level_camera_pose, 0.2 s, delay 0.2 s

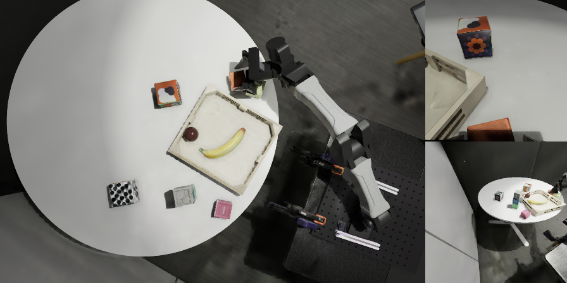R 80 1025 272, -88 48 -1, -1 0 100, 74. Camera 1073, -1 100 5, 100 1 0
R520756318412548499499500600074

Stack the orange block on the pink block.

R520756318412548499499500600033
